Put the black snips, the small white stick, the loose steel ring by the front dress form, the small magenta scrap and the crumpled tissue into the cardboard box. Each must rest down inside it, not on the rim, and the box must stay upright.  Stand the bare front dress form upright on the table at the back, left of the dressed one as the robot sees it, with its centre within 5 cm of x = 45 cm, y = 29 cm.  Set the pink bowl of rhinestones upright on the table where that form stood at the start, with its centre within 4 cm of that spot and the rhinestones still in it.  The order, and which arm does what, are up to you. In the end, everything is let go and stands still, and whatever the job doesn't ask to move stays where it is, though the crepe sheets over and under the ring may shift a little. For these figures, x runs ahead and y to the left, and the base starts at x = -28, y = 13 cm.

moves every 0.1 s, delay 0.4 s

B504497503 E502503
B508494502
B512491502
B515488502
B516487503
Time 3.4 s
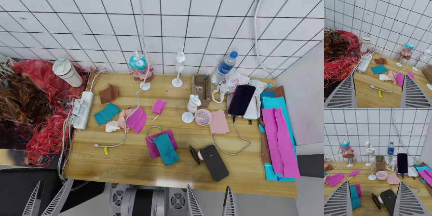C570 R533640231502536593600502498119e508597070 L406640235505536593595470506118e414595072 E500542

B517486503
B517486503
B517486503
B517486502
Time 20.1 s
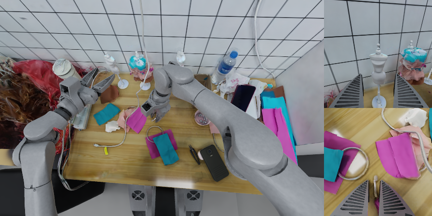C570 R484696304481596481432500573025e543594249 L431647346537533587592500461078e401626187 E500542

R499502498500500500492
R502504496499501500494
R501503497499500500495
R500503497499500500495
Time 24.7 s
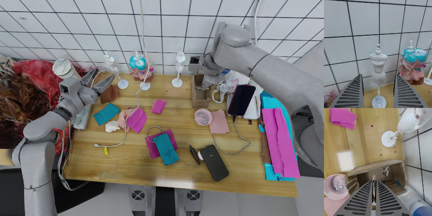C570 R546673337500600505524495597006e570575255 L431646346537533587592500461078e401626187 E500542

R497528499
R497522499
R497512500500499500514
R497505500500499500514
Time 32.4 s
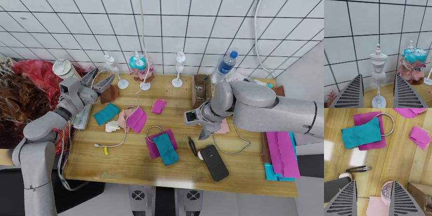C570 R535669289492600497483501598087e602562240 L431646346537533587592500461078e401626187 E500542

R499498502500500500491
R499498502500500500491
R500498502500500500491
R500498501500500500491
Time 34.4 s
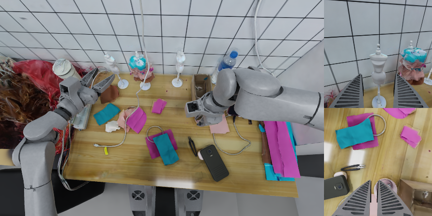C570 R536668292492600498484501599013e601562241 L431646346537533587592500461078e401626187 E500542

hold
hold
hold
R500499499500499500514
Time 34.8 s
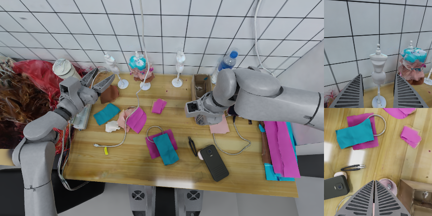C570 R536668292492600498484501599000e601562241 L431646346537533587592500461078e401626187 E500542

R499497497500499499513
R498503488500498498535
R497510480500497498527
R496520473500497498538
R496528467500498498527
R497534464499498498538
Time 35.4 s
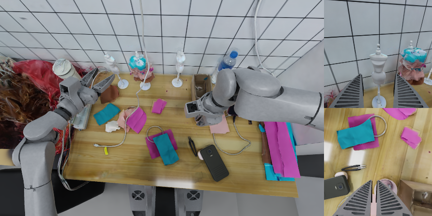C570 R535667291492600498482501598017e601562241 L431646346537533587592500461078e401626187 E500542

R497536463499497497528
R497537468500497497536
R497537472500497497525
R499530481499497498523
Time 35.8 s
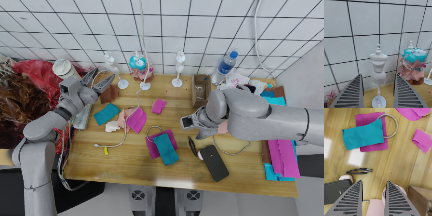C570 R533674282495600499478500598065e601565241 L431646346537533587592500461078e401626187 E500542

R500524488499498499514
R500514495500499499507
R500507495
R501503498
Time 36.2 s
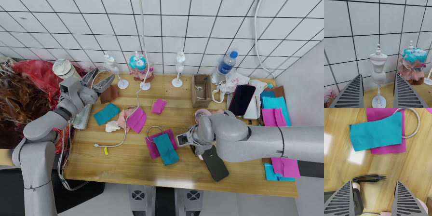C570 R532689270499600500474500597112e600573241 L431646346537533587592500461078e401626187 E500542

R502503499
R502503499
R501502499
hold
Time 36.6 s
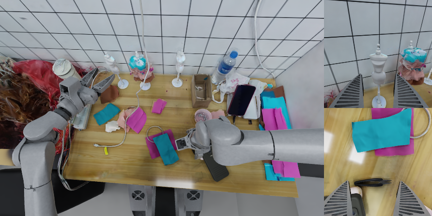C570 R531691269499600500473500596118e599575241 L431646346537533587592500461078e401626187 E500542

hold
hold
R501505499
R501508498
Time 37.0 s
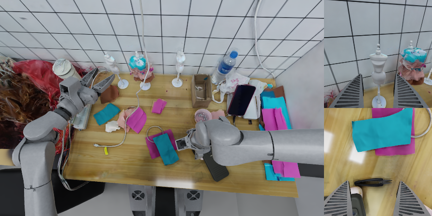C570 R532692269500600500473500596118e598576241 L431646346537533587592500461078e401626187 E500542

R501508497
R500505498500499501500
R499505499
R498505499
R498506499
R498506499
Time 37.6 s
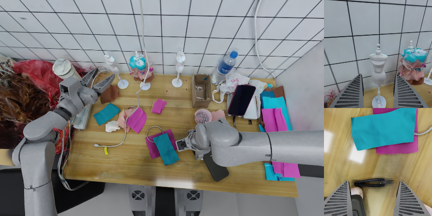C570 R533695269500600500473500596118e599577240 L431646346537533587592500461078e401626187 E500542

R498505499
R498503499499499500495
R498502499499499500495
R498500499500500501491
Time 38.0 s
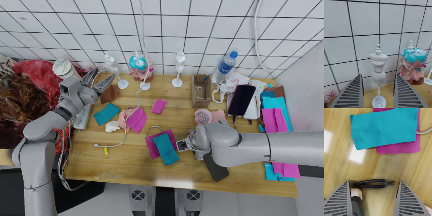C570 R533697269500600500473500596118e599578240 L431646346537533587592500461078e401626187 E500542

R498499499500500501491
R500500500500500500491 B500500500
R500500500500500500491
R500500500500500500491
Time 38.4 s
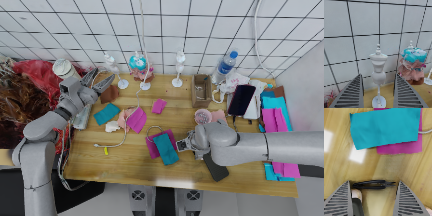C570 R533698269500600500473500596113e598578240 L431646346537533587592500461078e401626187 E500542

R500493500500500500491
R500492500500500500491
R500495501500500500495
R500497501500500500495
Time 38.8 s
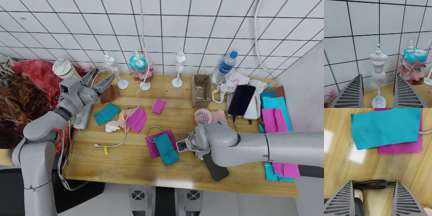C570 R533697268500600500473500596101e599578240 L431646346537533587592500461078e401626187 E500542

R500498500500500500495
R500498500500500500506
hold
hold
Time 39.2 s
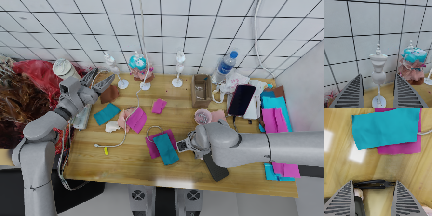C570 R533696268500600500472500596101e599577240 L431646346537533587592500461078e401626187 E500542

hold
hold
hold
R498490499
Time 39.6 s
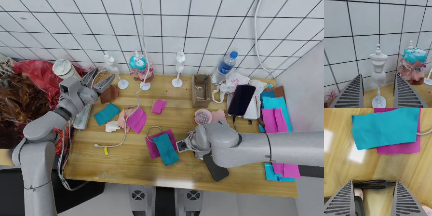C570 R533696269500600500472500596101e599577240 L431646346537533587592500461078e401626187 E500542

R496480499
R493473513500502502500
R493470524501505503500
R493467538501505504500
R493465544500503504500
R493464552501503503500
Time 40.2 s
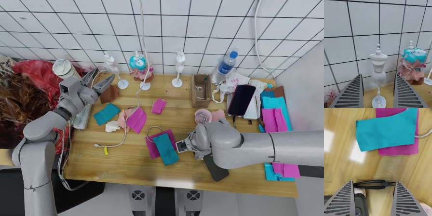C570 R532691268500600499473501596101e599575241 L431646346537533587592500461078e401626187 E500542

R494466552502503503500
R499470553502503503500
R504473555501503503500
R509479558502504503500
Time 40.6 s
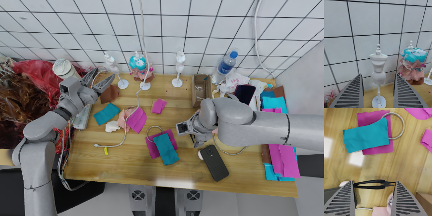C570 R530678282496600498479501598101e598568243 L431646346537533587592500461078e401626187 E500542

R513483558502504502500
R519489555502504501500
R521493555502504502500
R522498551502505502500
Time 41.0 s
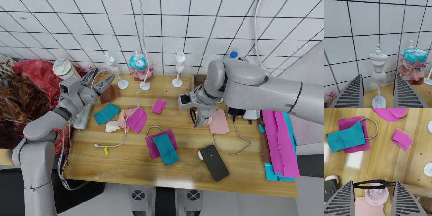C570 R531666303492600499485499599101e594563246 L431646346537533587592500461078e401626187 E500542

R523502549501506502500
R517507536501505502500
R511511525501505501500
R504509511
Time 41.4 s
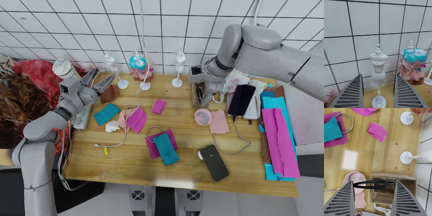C570 R540661326489599503493496600101e588564250 L431646346537533587592500461078e401626187 E500542

R499505503
R497503499
R498503499
R499503500
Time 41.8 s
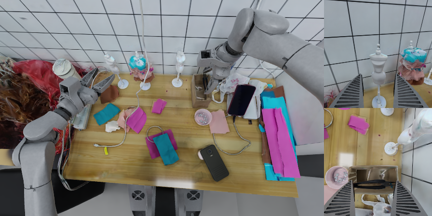C570 R547662339488599505501495600101e580568253 L431646346537533587592500461078e401626187 E500542

R499502500
hold
hold
hold
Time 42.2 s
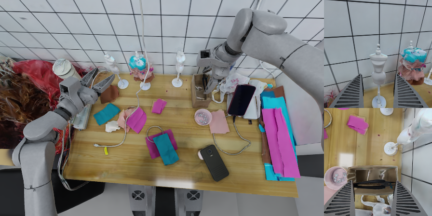C570 R547663340487599505501495600101e579569254 L431646346537533587592500461078e401626187 E500542

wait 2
R499512500
R499524500
R500531499
R500533499
R499534499
R499535499
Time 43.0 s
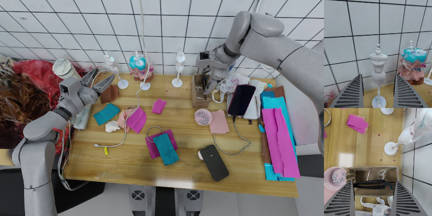C570 R546666340487599505501495600101e578571253 L431646346537533587592500461078e401626187 E500542

R499535499
R499534499
R499528498
R499522498
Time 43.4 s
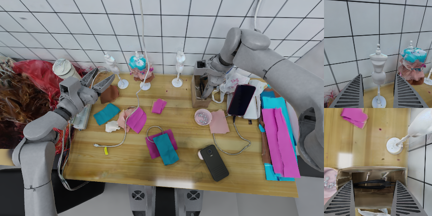C570 R546679340487599505501495600101e574578253 L431646346537533587592500461078e401626187 E500542

R499512499500500500514
R499505499500500500506
hold
hold
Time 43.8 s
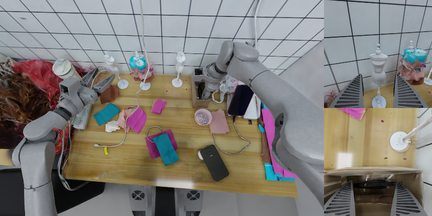C570 R546691340487599505501495600101e567586252 L431646346537533587592500461078e401626187 E500542

hold
hold
hold
hold
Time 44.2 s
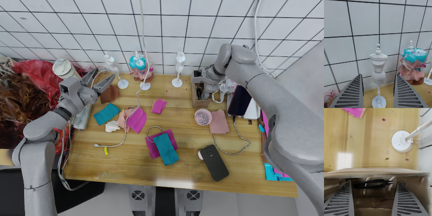C570 R546693339487599505500495600107e565587252 L431646346537533587592500461078e401626187 E500542

hold
R500489500
R500477500
R502463504
R503457504
R502456503
R502456504
R499463501500500502500
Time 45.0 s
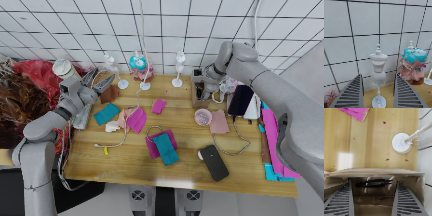C570 R545688339487599505500495600107e570584252 L431646346537533587592500461078e401626187 E500542

R495470498
R481479483500500508495
R467483471499500515495
R463492463499501517491
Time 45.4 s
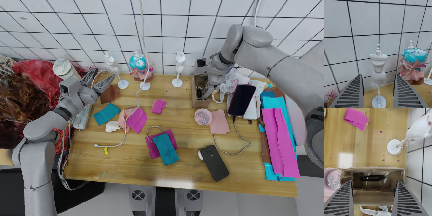C570 R546672339487599505500495600107e578574253 L431646346537533587592500461078e401626187 E500542

R459498461499502516491e535502478
R457511458498501515491e525510481
R456517462498500513491
R454523463498500512491
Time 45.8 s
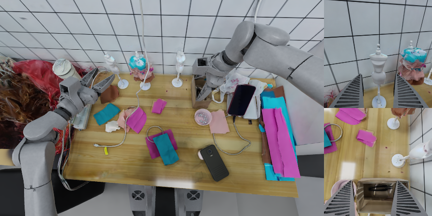C570 R535665330472596504501496600100e588571249 L431646346537533587592500461078e401626187 E500542

R452526465499499511491
R451529465499499510491
R450530466499499510491e497535488
R452531467499499510491e494537488
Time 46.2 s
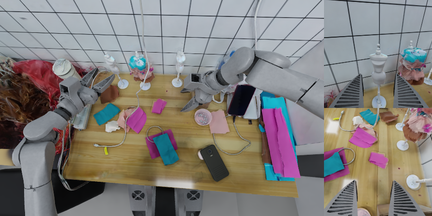C570 R516669315453588503503498600085e598575242 L431646346537533587592500461078e401626187 E500542

R455536464498499509491
R465528473498499507491
R473521481499499506491
R486511491500500503491
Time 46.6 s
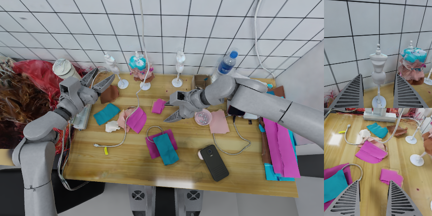C570 R496679304441581504503498600070e598585238 L431646346537533587592500461078e401626187 E500542

R495504496500500501491
R498500499500500500491
R499500499500500500491
R499500499500500500491
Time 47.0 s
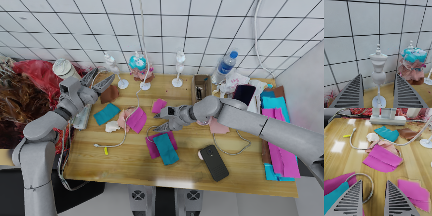C570 R484690295434575502503499600056e595595235 L431646346537533587592500461078e401626187 E500542

R500500500500500500491
R500500500500500500491
R500500500500500500491
R500500500500500500493
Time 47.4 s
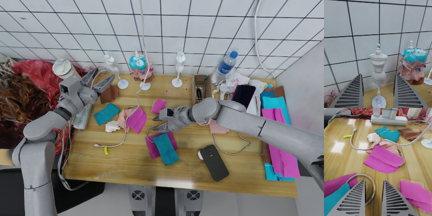C570 R483690294434575502503499600041e595595234 L431646346537533587592500461078e401626187 E500542

hold
hold
hold
R500505500
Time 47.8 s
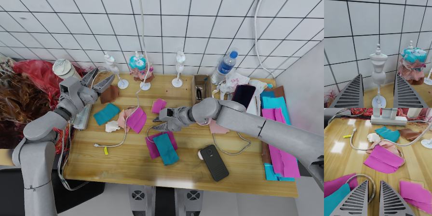C570 R483690294434575502503499600027e595595234 L431646346537533587592500461078e401626187 E500542

R500509500
R499510499
R499508499
R499507499
R499506499
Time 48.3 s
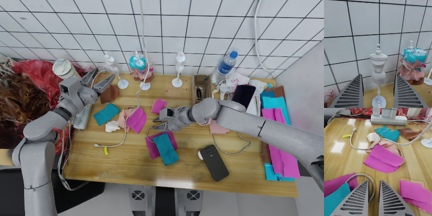C570 R484691294434575502503499600025e595596234 L431646346537533587592500461078e401626187 E500542

R499506499
R499506500
R500505500500499500495
R500503499500499500495
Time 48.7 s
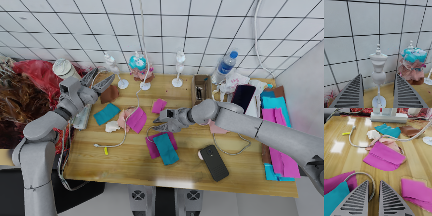C570 R483694294434575502503499600025e594597234 L431646346537533587592500461078e401626187 E500542

R499502499500500500495
R500501500500500500495
R500501500500500500495
R501501501500500500495
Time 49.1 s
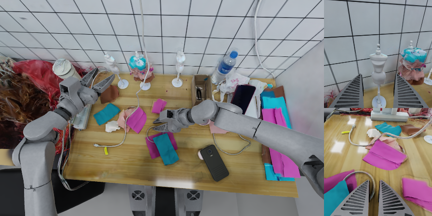C570 R483695294434575502503500600022e593598234 L431646346537533587592500461078e401626187 E500542

R501501500500500500495
R501501500500500500495
R500501500500500500495
R500500500500500500495
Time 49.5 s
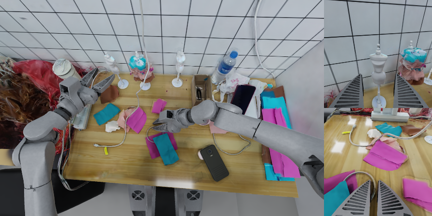C570 R483695294434575502503500600015e593598234 L431646346537533587592500461078e401626187 E500542

R500500500500500500495
hold
hold
R500498500
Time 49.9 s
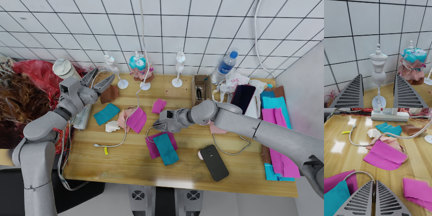C570 R483696294434575502503500600004e593598234 L431646346537533587592500461078e401626187 E500542

R500496500500500500508
R496496511
R491496522
R500500500
R500500500500500500500
R500499497
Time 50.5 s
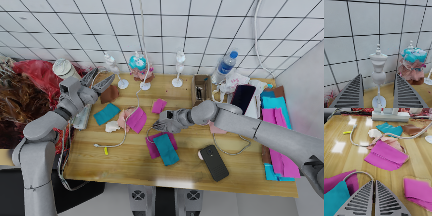C570 R483695294434575501502500600003e593598234 L431647346537533587592500461078e401626187 E500542

R501499497
R501500498
hold
hold
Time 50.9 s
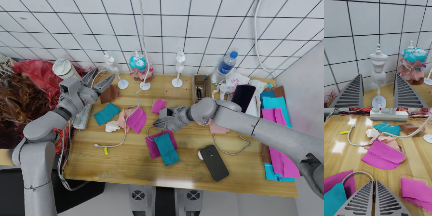C570 R483695295434575501503501600003e592598235 L431647346537533587592500461078e401626187 E500542

R501498499
R501494499
R497493510
R492492521
R488487523
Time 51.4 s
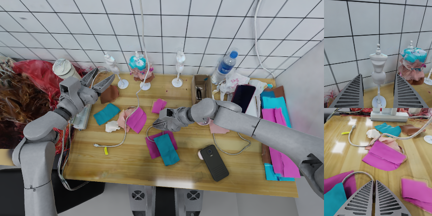C570 R483695295434575501502501600003e592598235 L431647346537533587592500461078e401626187 E500542

R488481520
R502476520501500498500
R516474520501500494500
R530470526502500491500
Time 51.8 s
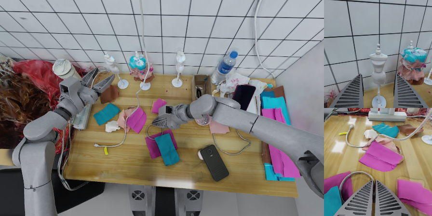C570 R482694298434575501503501600003e590597237 L431647346537533587592500461078e401626187 E500542

R539467531502501488500
R544468535503501487500
R543467536503501487500e496477512
R544468536503501486500e493479512
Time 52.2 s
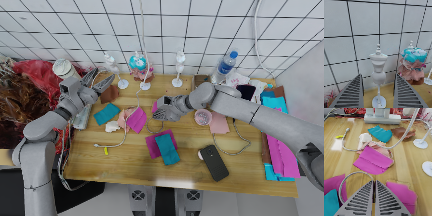C570 R485686305439579501502501600003e588592241 L431647346537533587592500461078e401626187 E500542

R542471533503501486500
R543470534503501485500
R543469535504501484500
R542469537506501482500
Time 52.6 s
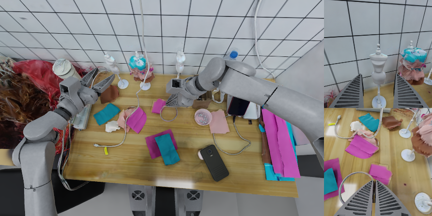C570 R503674318455589504503497600003e587582246 L431647346537533587592500461078e401626187 E500542

R543471536506501481500
R542473535507501479500
R541476534508502477500
R529484526506501482500
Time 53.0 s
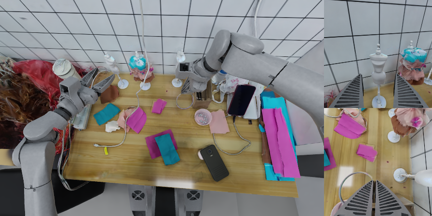C570 R523665331477597508503493600003e582572252 L431647346537533587592500461078e401626187 E500542

R518492519505501488500
R509497510503501494500
R501497504
R500497502
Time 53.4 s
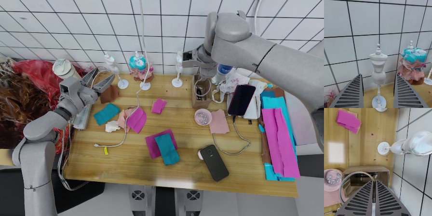C570 R543657345510598518501482598003e573565256 L431647346537533587592500461078e401626187 E500542

R501497502
R501497502
R501498502
R500498501
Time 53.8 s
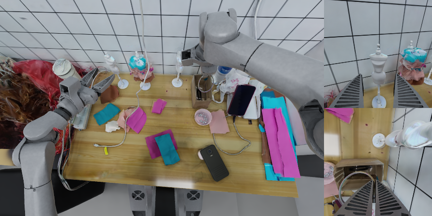C570 R545657347515597520500480598003e569564257 L431647346537533587592500461078e401626187 E500542

hold
hold
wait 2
R500511500
R500522501
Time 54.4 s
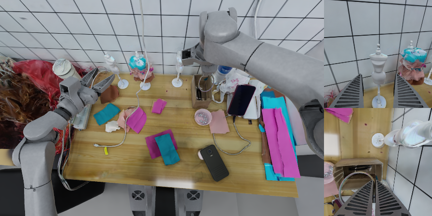C570 R545656347515597520501479598003e569564257 L431647346537533587592500461078e401626187 E500542

R500532498
R498535497
R497536496
R497536496
R497535496
